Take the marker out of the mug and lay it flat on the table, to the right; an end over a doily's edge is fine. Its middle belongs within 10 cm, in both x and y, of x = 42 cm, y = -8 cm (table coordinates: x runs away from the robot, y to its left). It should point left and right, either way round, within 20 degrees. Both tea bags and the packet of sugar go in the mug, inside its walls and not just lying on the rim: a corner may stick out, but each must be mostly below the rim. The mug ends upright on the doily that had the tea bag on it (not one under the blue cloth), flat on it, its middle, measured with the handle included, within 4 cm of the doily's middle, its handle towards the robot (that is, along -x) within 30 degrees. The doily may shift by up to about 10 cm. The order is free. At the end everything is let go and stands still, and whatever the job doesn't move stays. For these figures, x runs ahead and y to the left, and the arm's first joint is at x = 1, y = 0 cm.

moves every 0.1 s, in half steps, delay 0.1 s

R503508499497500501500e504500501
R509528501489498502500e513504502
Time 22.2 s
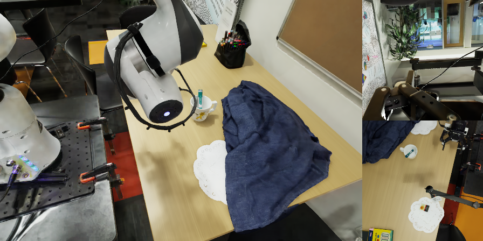C546 R472572406470504595405493470087e421475339

R519560500476494503500e530508505
R532596499463490505500e549514509
R546624499451486506500e570522510
R565646500442484505500e589532511
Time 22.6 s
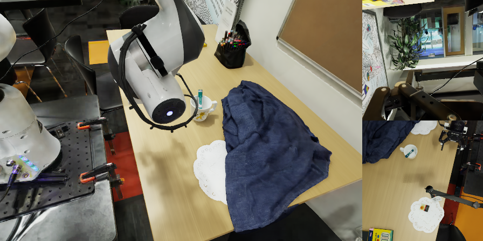C546 R475581406469514594405489471087e424476339

R583658502438484502500e602540510
R602660502438488500500e612550505
R623656507441492495500e617558501
R640644516446498488500e618566496
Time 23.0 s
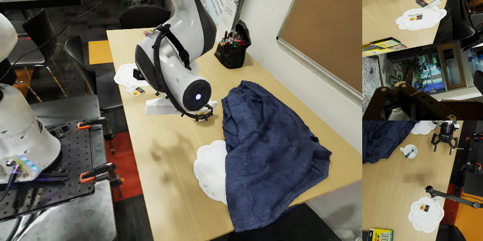C546 R485604405464544582407480470087e435480341

R656628529454502482500e615572492
R666606543462508477500e609576488
R671582553471512476500e601576485
R668558561480516475500e590576483
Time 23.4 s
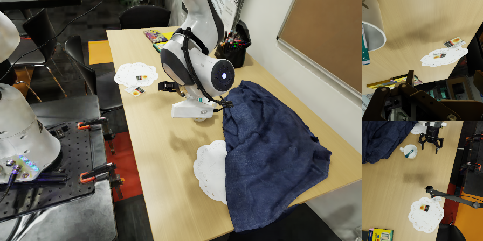C546 R506622409472568568404484476087e448488342

R658538561488518475500e579572482
R640522557494518479500e567564482
R614512544498516484500e553554482
R583506531501514488500e539542485
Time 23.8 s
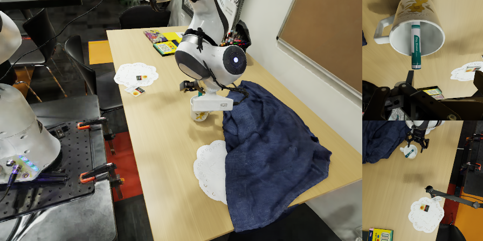C546 R529628418489577563401498485087e458497341

R551506517502508494500e526528486
R528504509
R514504504
R511502502
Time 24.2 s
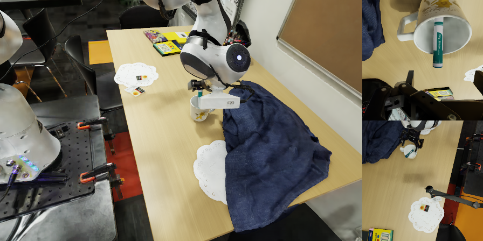C546 R534628420493577564401501488087e461500340

R508502503
R508502503
R506502502
R503504502
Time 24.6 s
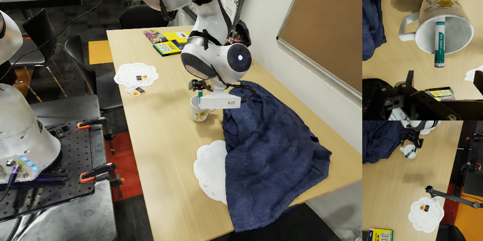C546 R535628420493577564401501488087e462500339

hold
hold
hold
hold
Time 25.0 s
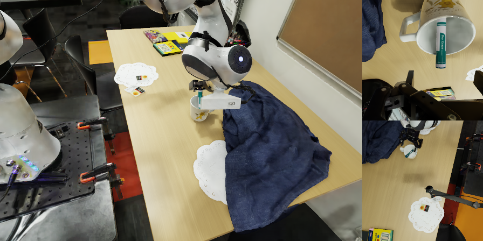C546 R536629420493577564401500489087e463501339

hold
hold
R496516514500502500460
R492530526500502500460
R490540537499502502460
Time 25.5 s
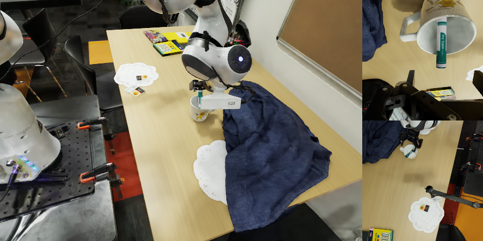C546 R536629421493577564401501489075e463502339

R492536531499500502464
R495534530500500500474
R498528525500500500483
R500526522500500500493
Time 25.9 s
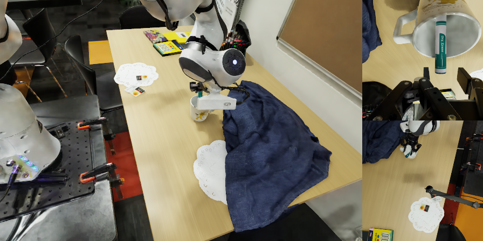C546 R534634425493577564401500489039e466505340

R500524522
R500522519
R500520519
R500520519
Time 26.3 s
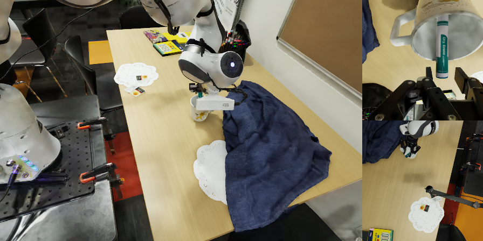C546 R533637428493576564401499489040e467507341

R500520519
R500516514
R501512510
R501508506
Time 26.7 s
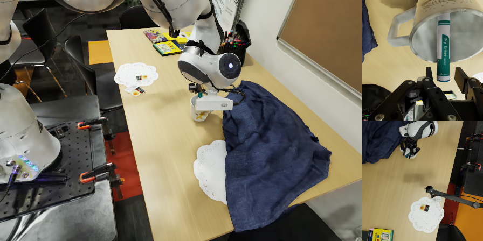C546 R533639430493576564401499489040e468509342

R501506503
R501506503
R500504500
R499504497
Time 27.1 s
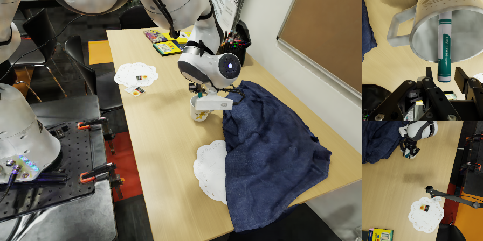C546 R533639430493576564401500489040e469509342

R499504497
hold
hold
hold
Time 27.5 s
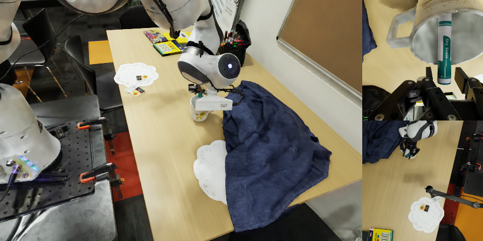C546 R533640430493577564401500489040e469509343

hold
hold
R500498500501500498460
R500498500501500498460
R500498500501500498462
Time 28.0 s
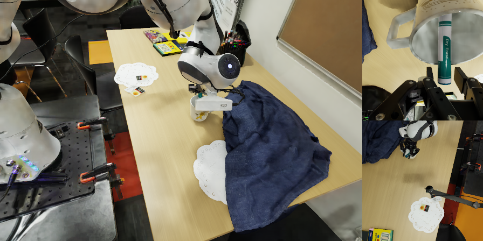C546 R533640430493577564401500490028e469509343

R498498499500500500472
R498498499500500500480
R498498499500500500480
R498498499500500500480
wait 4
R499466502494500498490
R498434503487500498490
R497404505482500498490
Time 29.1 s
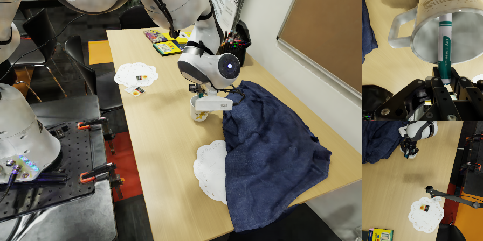C546 R534638431494577564401501490019e467507344

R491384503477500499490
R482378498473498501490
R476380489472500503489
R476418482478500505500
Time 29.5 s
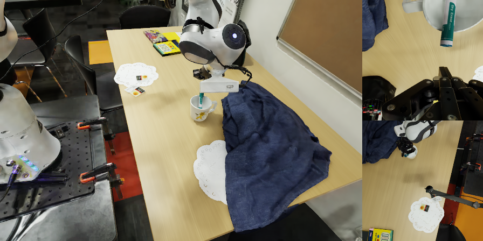C546 R536621435496582557401503489000e460499349

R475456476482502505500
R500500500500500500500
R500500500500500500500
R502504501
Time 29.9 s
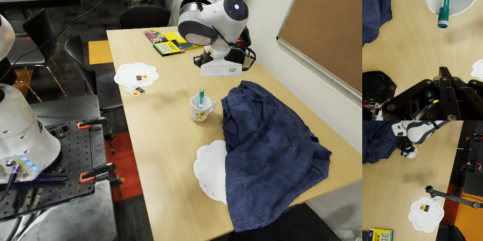C546 R535614435498584555401504489000e454493351

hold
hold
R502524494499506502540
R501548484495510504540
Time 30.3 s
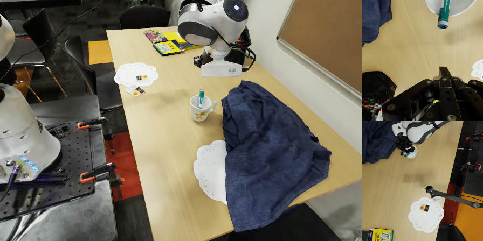C546 R536614435498584555401504489001e454493351

R499572476494514506538
R495588471492518509529
R495592471492518509520
R495586478492516509511
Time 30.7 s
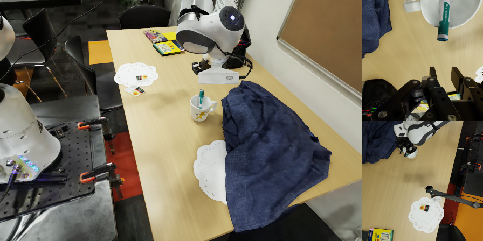C546 R536622432499585553400503494033e457496351

R497572486493514507500
R499560494495510504500
R500550500496508502500
R501542503498506503500
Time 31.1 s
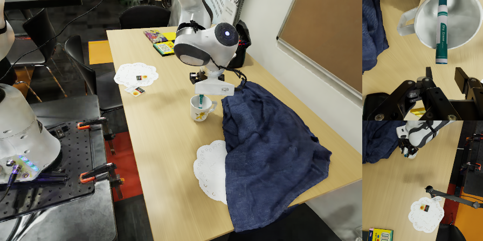C546 R535632429500586551400501499040e461500351

R501536503
R502532504
R506530506
R507530507
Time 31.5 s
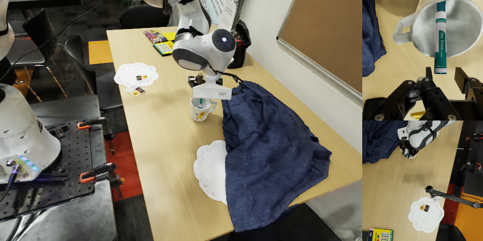C546 R534635429500586550400500500040e462502352

R507530507
R507526507
R507522507
R508516506
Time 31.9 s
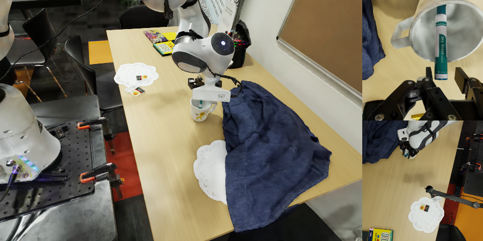C546 R534638429500586550400500500040e463504352

R507512504
R507510504
R507510504
R505510503
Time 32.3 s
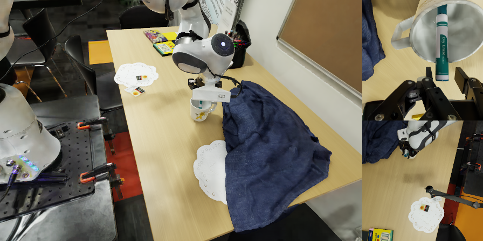C546 R535639430500586551400500500040e464504352

R503510502
R502506501
hold
hold
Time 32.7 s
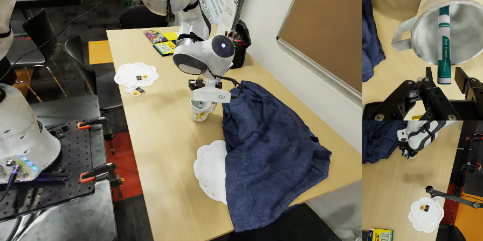C546 R535640430500586550400500500040e465505353

hold
hold
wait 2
R498498499500500500460
R498498499500500500460
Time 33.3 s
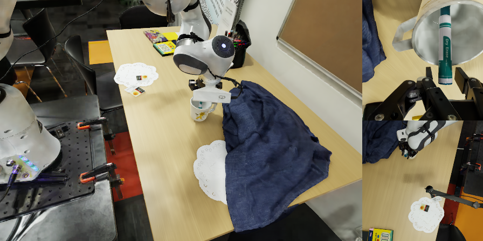C546 R535640430500586550400500500037e465505353

R498498499500500500462
R498498499500500500472
R498498499500500500480
R498498499500500500480
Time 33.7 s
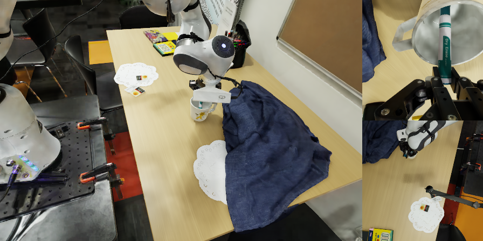C546 R535640430500586550400500501020e464505353

R498498499500500500480
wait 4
R497466501493500500490
R498434503487500501490
R497404505481500500490
R492384504477498502490
R489376502477496502490
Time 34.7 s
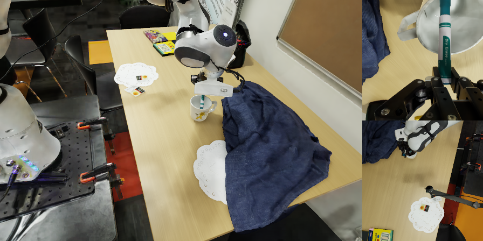C546 R537631432502589546400501502020e459500356

R486378496474496502490
R488416490481498504490
R488456485486498503490
R492488483492498504490
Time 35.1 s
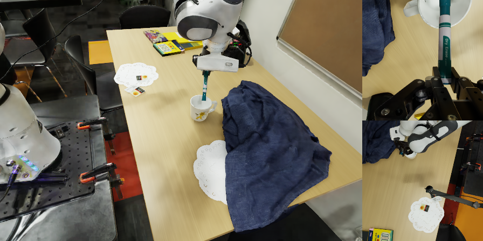C546 R536616434502592539400502502020e451493359

R492510480492498504490
R490514482492496504490
R492512487495496504490
R493508493
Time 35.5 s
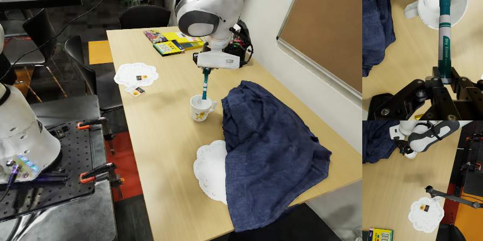C546 R536615432501593537400501502020e449491359

R497506498
R498504499
hold
hold
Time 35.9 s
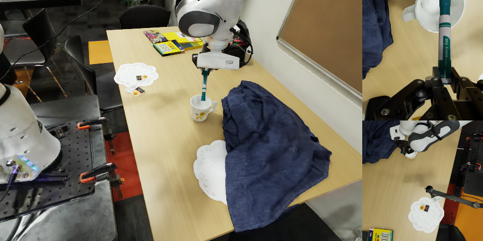C546 R535615431500593536400500501020e449491359

hold
R501502498e502500501
R497508491496498499490e501500498
R487514480492498502490e500498493
R477524463486496503490e501496488
R465532448482494505490e499494480
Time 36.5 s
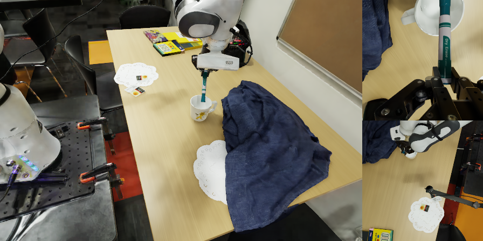C546 R534617429499595532400499499020e450492358

R458536434478494505490e499492473
R448538423475492505490e496488466
R441536415473490504490e494486462
R434536408472488503490e490482460
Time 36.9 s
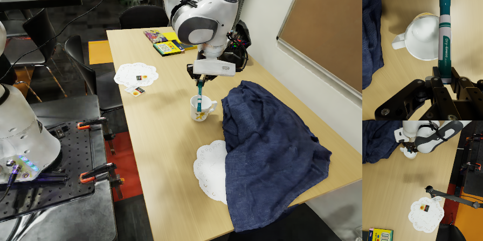C546 R528625418496598519400497494020e450491356

R430532403468488501490e485480457
R426526398468486498490e481476456
R424520397468486498490e475474457
R424516397467484495490e471472457
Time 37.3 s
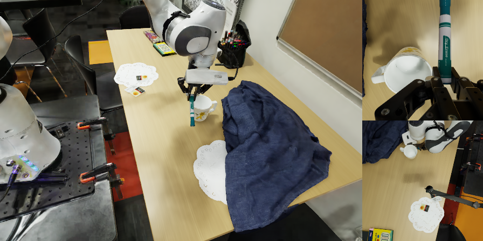C546 R520632405494600503401495488020e451491351

R426512398468482493490e469472460
R430508403471482490490e468472462
R434504408472482488490e464472464
R438500413476482486490e464472467
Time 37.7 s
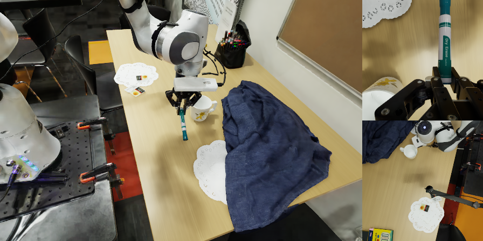C546 R511637390497599485402494479020e450489346

R444496422478482486490e462472470
R450492431480482487490e463474473
R456490440483482486490e464474479
R463488451486484488490e465476484
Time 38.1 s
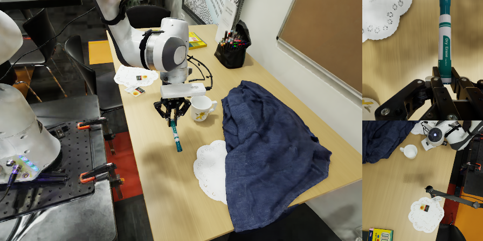C546 R503641376505596472405496470020e448487341

R469486463489486488490e467478488
R475484472492490490490e469480492
R484482485496492492490e473482494
R490480493497496493490e475484498
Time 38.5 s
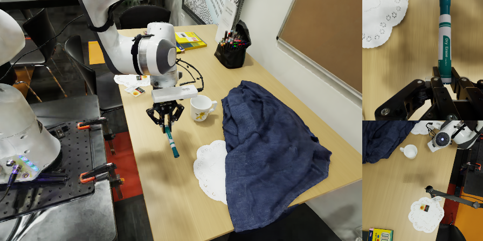C546 R499641371510594468407498464020e446486340

R494480501499498494490
R497480505
R497482505
R498482503
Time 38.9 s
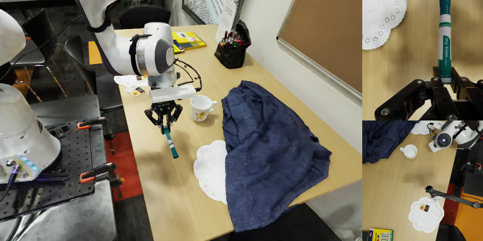C546 R498641370511594467407498464020e446486339

R499484502
R499488502
R499494502
hold
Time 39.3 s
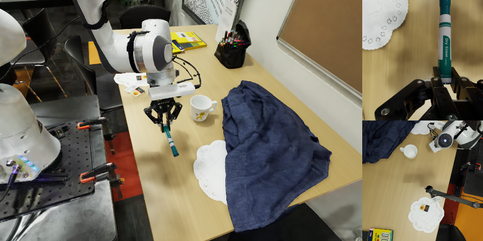C546 R498639370513593466407500463020e444485339

R499502504
R499504504
R499504504
R499504504
R499504504
R499504504
R501504503
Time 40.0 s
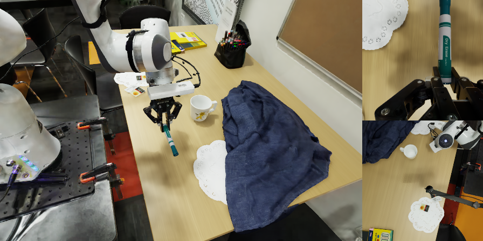C546 R498638370513593466407500463020e443484339

R501504503
hold
hold
R500534500
R500564500
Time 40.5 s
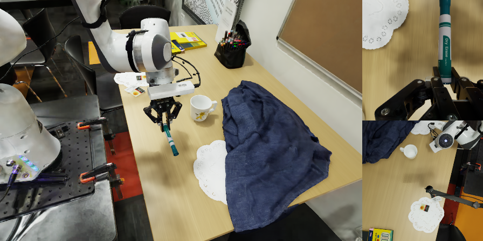C546 R498639371514593467407500463020e445485339

R500590500
R503600507
R507596512
R513584513
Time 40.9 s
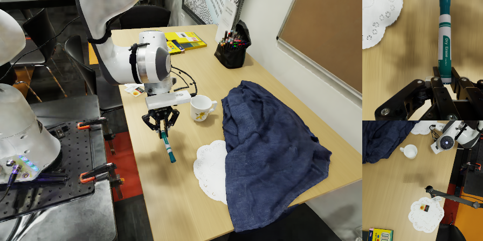C546 R496650369513594467407500463020e452491337

R515570510
R516556508
R516546505
R517534504
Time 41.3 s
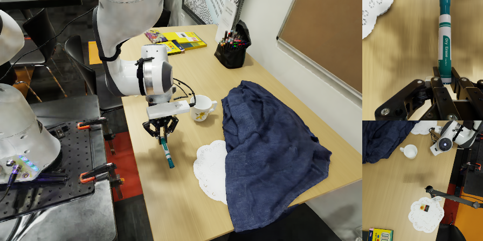C546 R496657370512594469407500464020e459497336

R516530501
R516528501
R514528500
R513528499
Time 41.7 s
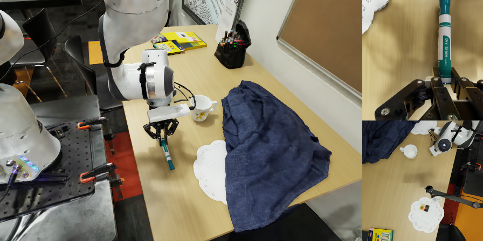C546 R497661371512594469407500464019e462500336

R513526499495498497490
R513520499495498497490
R514516497495498497490
R514512497495498497490
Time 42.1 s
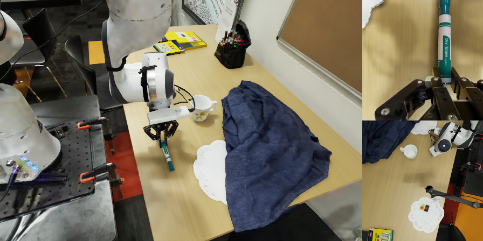C546 R496663371512594469407500464019e463502336

R514510497495498497490
R514510497495498497490
R511510498495498497490
R511510498
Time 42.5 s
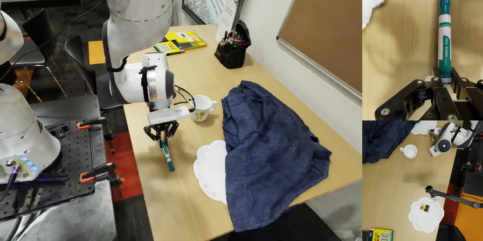C546 R497663371512594469407500464019e464502337

R509510497
R509510497
R509510497
R508510496
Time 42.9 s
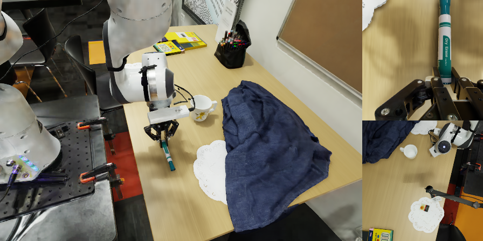C546 R497663371513594468407501463019e464502338

R507510497
R507510497
R507510497
R507510497
R507510497
R507510497
R507498497499500502531
R507486497499500502531
R507458497499500502531
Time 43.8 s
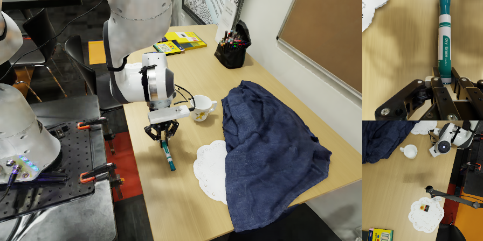C546 R498663371514594468407501463027e463502338

R502430497499498502523
R486408517504512501514
R471390536509524497505
R452412555512528496500
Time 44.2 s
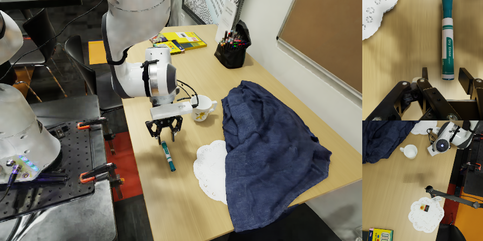C546 R499658374512594469405502468050e461499338

R439438563512528496500
R433466566512530496500
R430484569512530496500
R434492574511530498500
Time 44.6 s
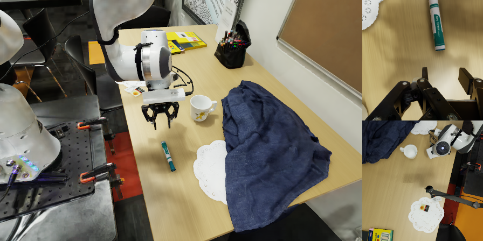C546 R493651386511596475402507483050e455494341

R435496580511530498500
R447496566510524499500
R448500568510524499500
R448502571512526501500
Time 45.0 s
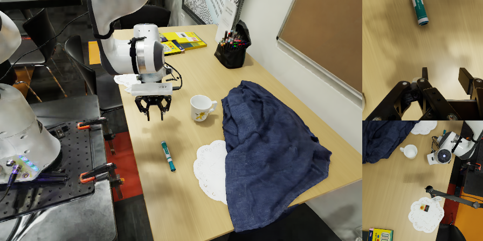C546 R486651395510597478401509495050e456494345

R446504582513528499500
R456502570510524499500
R456504574510524499500
R455504578512526501500
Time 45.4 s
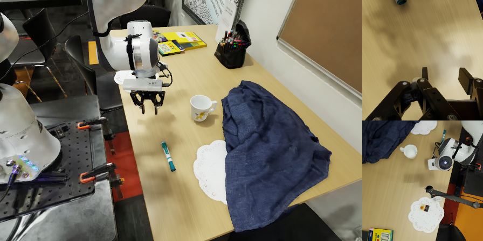C546 R480652405510598481401511507050e457496350

R452506588513528499500
R459504573510524499500
R458502575510524499500
R458502578511524498500
